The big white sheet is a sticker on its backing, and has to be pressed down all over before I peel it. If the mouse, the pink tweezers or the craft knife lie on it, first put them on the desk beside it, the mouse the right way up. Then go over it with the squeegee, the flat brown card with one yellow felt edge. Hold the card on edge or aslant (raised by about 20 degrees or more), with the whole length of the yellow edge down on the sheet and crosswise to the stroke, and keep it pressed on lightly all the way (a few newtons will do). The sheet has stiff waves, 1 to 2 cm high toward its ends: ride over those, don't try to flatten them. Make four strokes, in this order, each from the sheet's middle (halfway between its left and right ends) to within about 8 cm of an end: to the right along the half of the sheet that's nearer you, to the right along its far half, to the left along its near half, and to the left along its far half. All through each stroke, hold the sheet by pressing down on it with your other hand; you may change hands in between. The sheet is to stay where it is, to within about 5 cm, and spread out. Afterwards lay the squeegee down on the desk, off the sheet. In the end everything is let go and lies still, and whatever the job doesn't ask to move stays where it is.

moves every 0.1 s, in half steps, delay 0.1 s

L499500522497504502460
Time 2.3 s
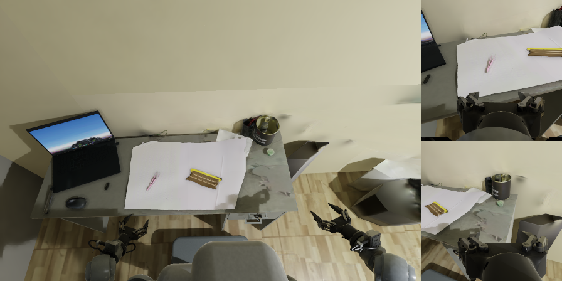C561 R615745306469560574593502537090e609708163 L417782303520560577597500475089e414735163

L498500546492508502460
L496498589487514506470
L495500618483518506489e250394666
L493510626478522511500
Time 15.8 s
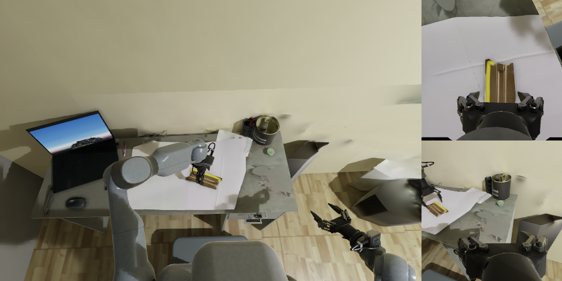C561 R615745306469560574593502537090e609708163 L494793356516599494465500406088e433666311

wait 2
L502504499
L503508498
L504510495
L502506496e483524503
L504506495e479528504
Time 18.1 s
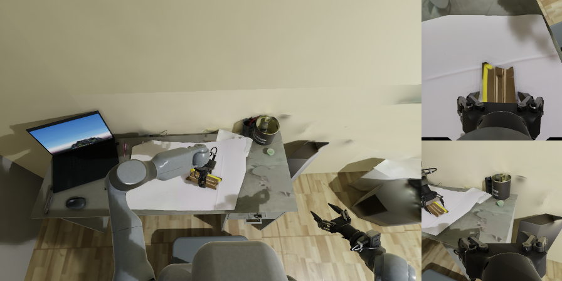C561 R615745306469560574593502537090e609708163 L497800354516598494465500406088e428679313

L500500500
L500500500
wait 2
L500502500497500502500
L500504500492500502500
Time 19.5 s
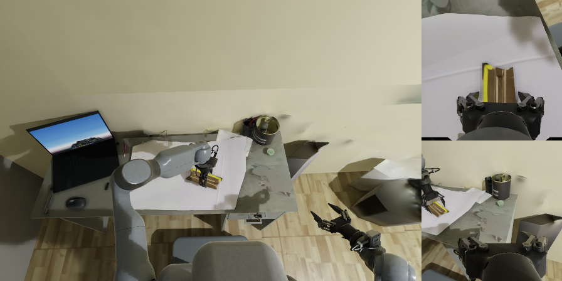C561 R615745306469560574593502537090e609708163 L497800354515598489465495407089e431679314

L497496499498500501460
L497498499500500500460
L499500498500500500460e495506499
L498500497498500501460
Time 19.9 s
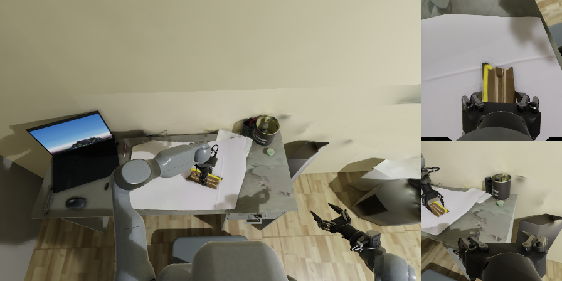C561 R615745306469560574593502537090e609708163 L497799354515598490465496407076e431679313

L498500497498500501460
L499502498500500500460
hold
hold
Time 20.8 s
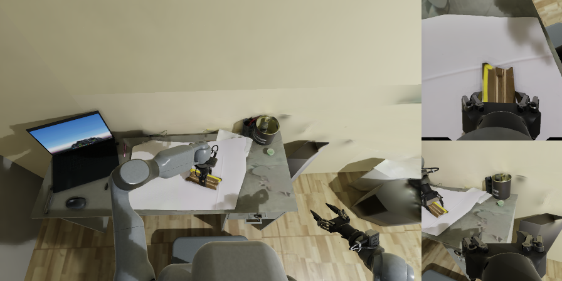C561 R612745307468561573593504537059e610707164 L497796353514598488465494407076e428677312

R382506532495492510474e533462520 L500376507499490494490
R365516528490490511486 L489384513494468483490e427466469
R361514533491490512494 L482408509485446472490e401496464
R354508537494490513500e565484564 L472448508479434466490
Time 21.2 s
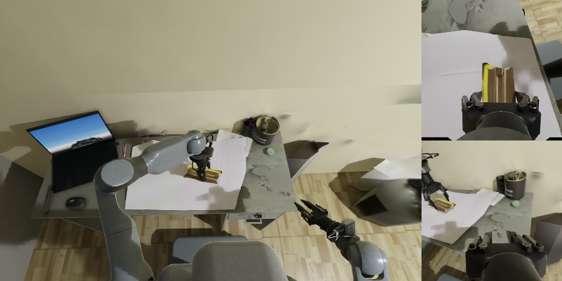C561 R588747314462561569591513539034e618704170 L494775353529595486487490401076e417672307

R354508537493490511500e574470579 L476472510481436465490
R352516529490488511500 L475484506479436466490
R352512529491488512500 L474484504479434466490e415524444
R353508531491488512500e580466648 L477482505481436465490e420516438
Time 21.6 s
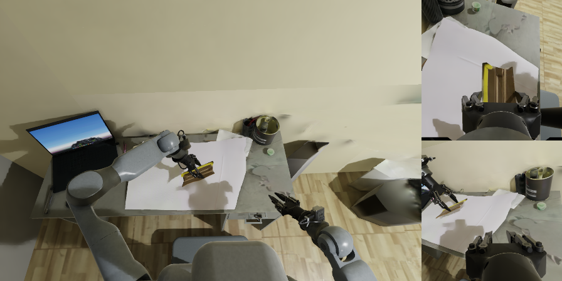C561 R562749322454561565588524540034e631700189 L490771355557582494530472409076e396680296

R351508532493488511500e574454672 L468486505480436468490
R351518528490486511500 L469488503479436466490
R349518524490486511500 L475484501479436466490
R355516527490486511500 L476482503479436466490e444512427
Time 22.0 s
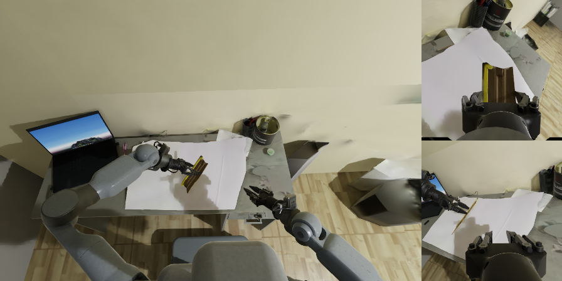C561 R535750330446559560584534542034e641694222 L483768357573566516559449437076e380685282

R355516527490486511500 L478482502481436465490e452504429
R357516531492488510500 L471488499480436468490
R355516527491488508500 L473488498478436467490
R373514521492490507500 L479488496481446469490
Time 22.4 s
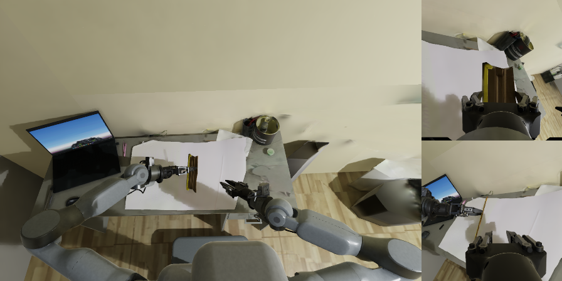C561 R508752337438558553578544544034e638690259 L478765358574552544564427479076e371689267

R388510519495492508500 L485484498486454473490
R413510515494494506500 L488488500489466481490
R433508513496494505500 L495492499492476486490
R463502508 L497492502499488494490
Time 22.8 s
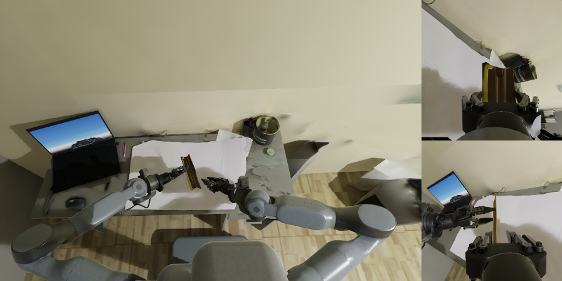C561 R491753341433556549574549546034e628689279 L475763359567546559555417502076e368692260

R487502501
R497500499 L499496503
L499496505
L499496503
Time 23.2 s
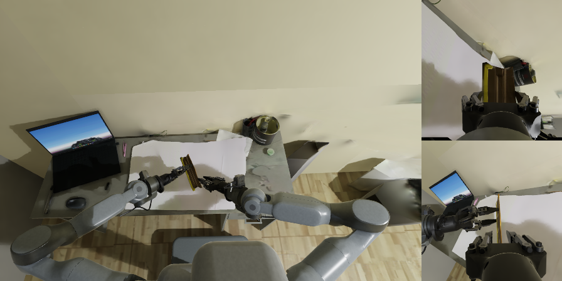C561 R489754341433556548574549546034e626689283 L475763358567545559555416502076e367692259

L499496503
L499496503
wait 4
R488512512
R477524521
R464538529
R453544531
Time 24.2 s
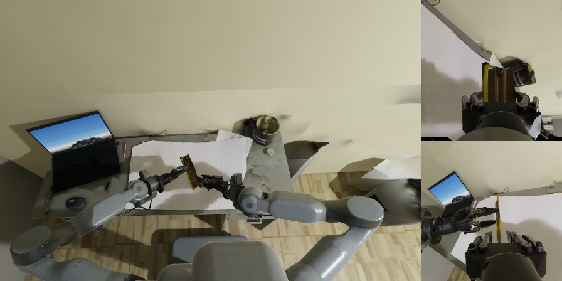C561 R485757345433556549574550546034e622690287 L475763358567545559555416502076e367692259

R459540525
R467530515
R484516508500498500466
R493506500500498500466
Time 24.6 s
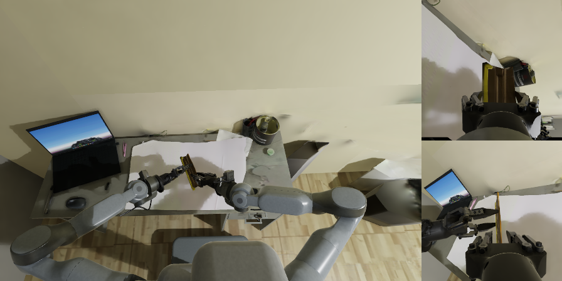C561 R479762349432556548574550546022e616693294 L475763358566545559555416502076e367692259

R501502497500500500478
R501502497500500500495
R501502497499500498495
R501502497499500498495
hold
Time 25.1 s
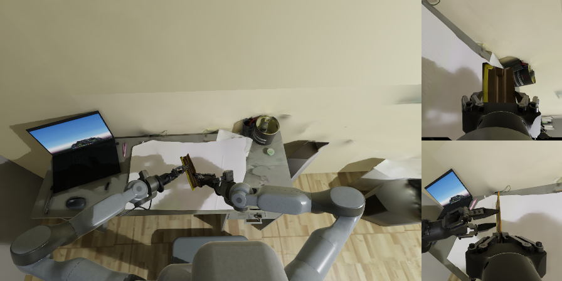C561 R479762350432556548574550546006e616693294 L475763358567545559555416502076e367692259

hold
hold
hold
L500502500498500501514
L500502500500500500514
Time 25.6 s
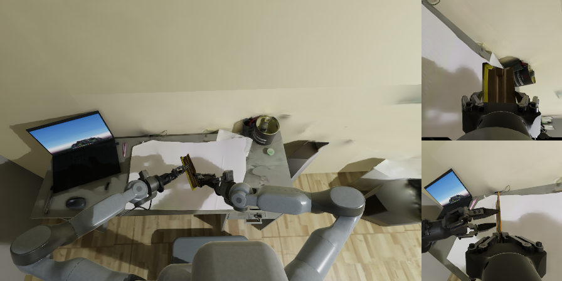C561 R479763349433556548574550546005e615693294 L475763358567545559555416502077e367692259

L498500501500500500512
R497496502
R498496501
hold
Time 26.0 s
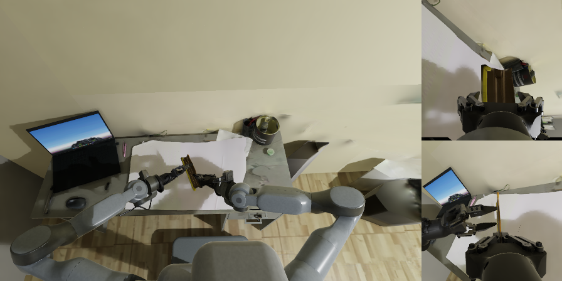C561 R479763349433556548574550545005e615693294 L475763358567545559555417502088e367692257

hold
L488492488
L478484479
R497504495499506498496 L449480458500500507460
R495510491497510495496 L429480440501500513460
R481526472489520486496 L423526451501500532460
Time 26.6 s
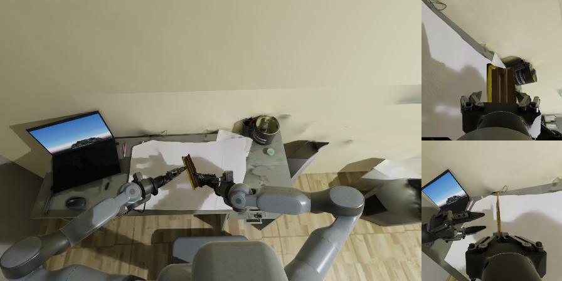C561 R479764349436558550577549542005e611693297 L464760351564549559559420503060e364691248

R473536463483532480496 L434572465500502549460
R455536445483530480496 L440590471498504555460
R454540444483530480496 L437592473498504555464
R460544454485524483496 L449586475498502546480
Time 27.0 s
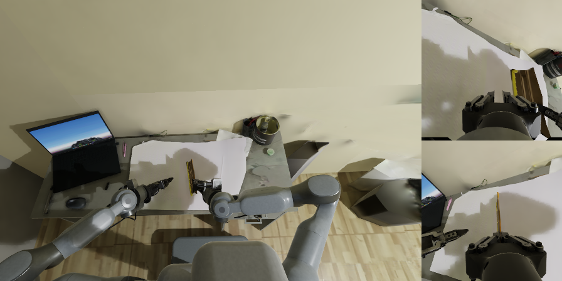C561 R477772343461573557591539512005e595695308 L449777345541570559586449502005e363691242

R464546468490516487496 L460582477497502537495
R481550484496508493496 L480574482497502523500
R489554490498502497496 L491568489497502511500
R500544496 L496556493
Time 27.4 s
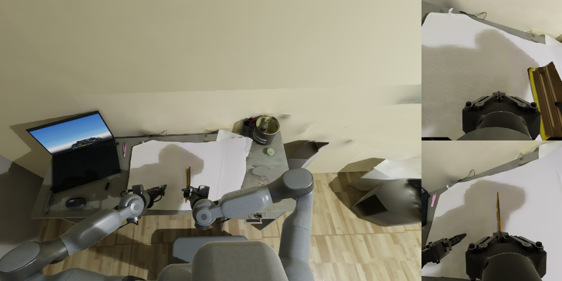C561 R472781339469577556594534504005e581699314 L444792343528577558594465501000e364692248

R499530498 L498542497
R500514500e501522497 L499522498
R500508500e502518496 L498510497
hold
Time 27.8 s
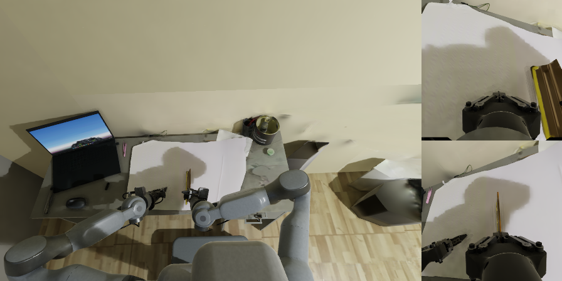C561 R472785338470577556594534504005e580702314 L443796343527577557594466501000e365693251

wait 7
R503502501
R503506501 L502504499
R503510501 L503510501
R503512501 L504512500
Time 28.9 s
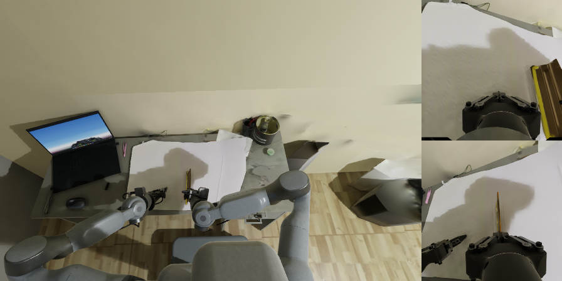C561 R472786339470577556594534504005e580703313 L443798342527577557594466501000e365693251

R501512502 L503510501
R500510500e499516498 L503508501
R497510499e499516498 L503508501
R496510498 L504508500
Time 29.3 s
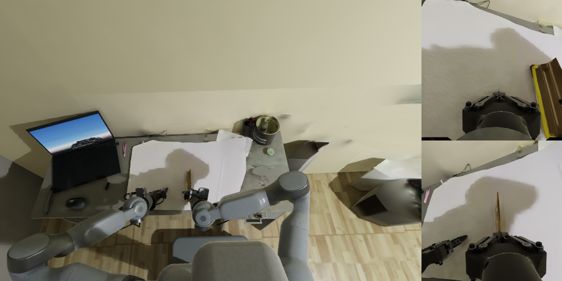C561 R472787339470577556594534504005e580705313 L444799342527577557594466501000e365693253

R497508499 L504508500
R499508498 L502506499
R524508497 L500506496
R547508497 L500506496
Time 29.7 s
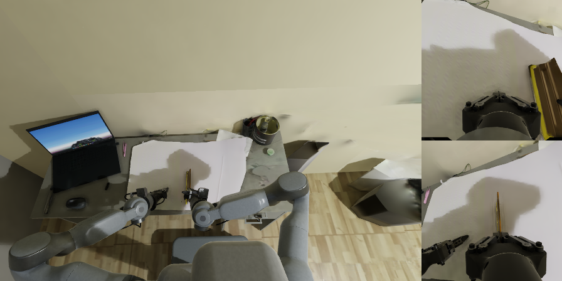C561 R473788340469577556594535504005e583705312 L444800343527577558594466501000e366693254

R565510495 L500506496
R567512499 L500506496
R567514499 L500506496
R572514499e565506468 L500506496
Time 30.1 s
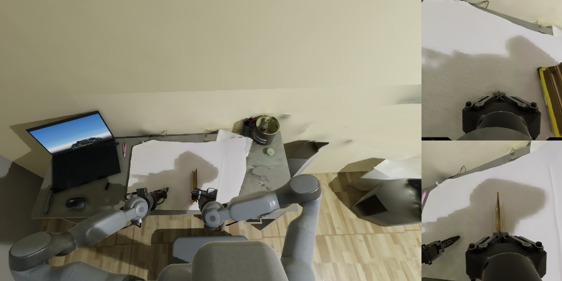C561 R483788340468576557593536505005e593705308 L445800343528577558594466501000e366693254

R575514496e566506462 L499506494
R574516495496504498496 L497506495e502490508
R574516495496504498496 L497506495e502490508
R575514496 L497506495
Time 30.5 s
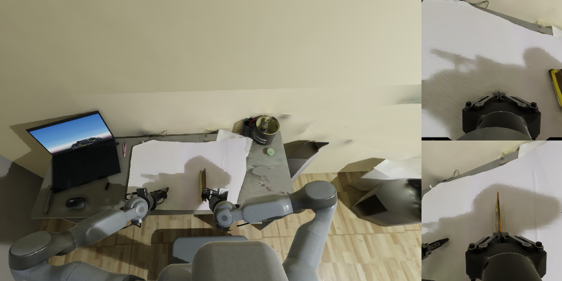C561 R494788340468576557593536505005e605704301 L445800343528577558594466501000e366693254

R578514497497502495496 L497506495
R578514497497502495496 L498506497
R576514498 L498506497
R578514502496504498496 L497504495
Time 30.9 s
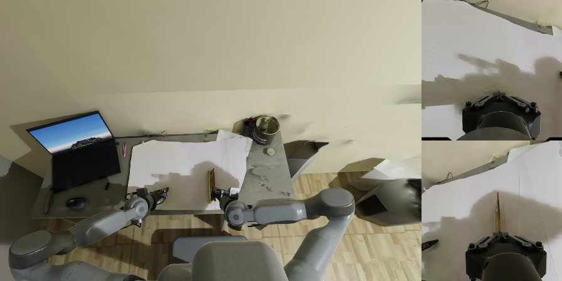C561 R506788341468576557593535505005e616701293 L445800343528577558594466501000e366692255

R580514501496504498496 L497504495
R580514501495504496496 L497504495
R577514500497504495496 L497504495
R577514500497504495496 L497504495
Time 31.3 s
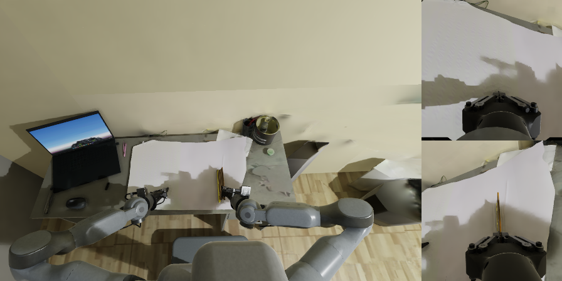C561 R518787343468576557593535505005e625698282 L445800343528577558594466501000e366692255

R574514499495504496496 L498504497
R577514500495504496496 L498504497
R573512500496504498496 L497504495
R570510500496504498496 L497504495
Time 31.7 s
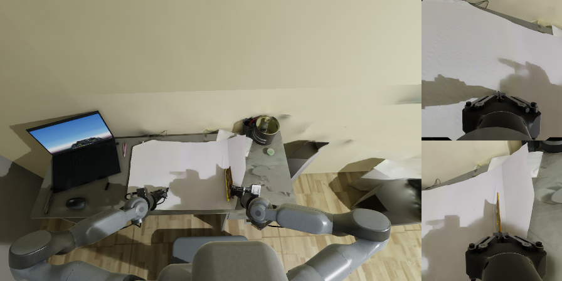C561 R529787344468576557593535506005e632696272 L445800343528577558594465501000e366692255

R567508499496504498496 L498504497
R564508501496504498496 L498504497
R564514501497506495496 L495506496
R564520501497506495496 L495506496
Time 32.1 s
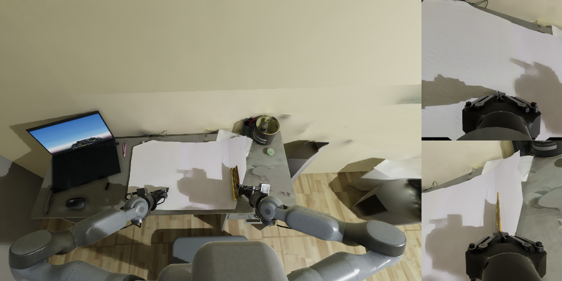C561 R537785345468576557593536506005e637694263 L445800343528577558594465501000e366692255

R559524497495504496496 L495506496
R562528498495504496496 L496506498
R553528496495506496496 L496506498
R542526493494506494496 L493506497
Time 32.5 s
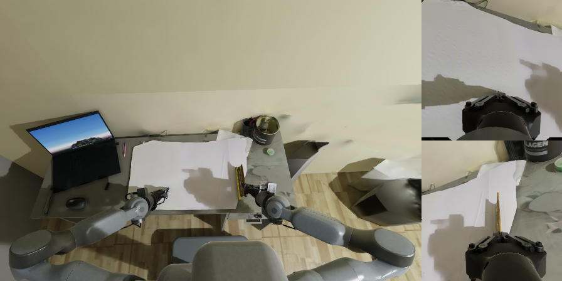C561 R545786346468575557593536505005e639693256 L445800343528577558594465500000e366692255

R526492489495502496496 L493506497
R522470489495502496496 L493506497
R511464495 L493506497
R495456503 L495466496
